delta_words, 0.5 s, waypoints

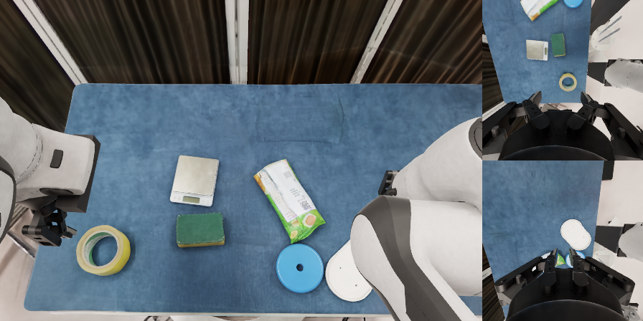R 255 637 157, 0 100 2, 0 2 -100, 26. L -260 543 160, -1 100 1, -5 1 -100, 85. Camera 848, 0 92 39, 100 0 0

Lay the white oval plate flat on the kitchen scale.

R right 28 down 106 away 12 tipnear 1 ccw 2 open 1
